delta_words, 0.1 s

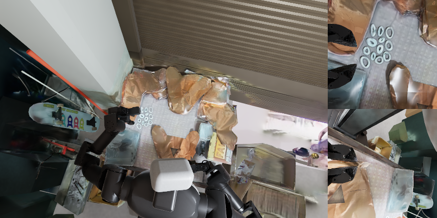R 78 1262 -40, -76 65 -3, -9 -5 99, 9. L -219 1231 297, 27 96 3, 9 0 -100, 41. Camera 1368, 0 96 29, 100 0 0

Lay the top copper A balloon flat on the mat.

R left 10 down 56 near 36 tipnear 2 ccw 2 close 9 L right 0
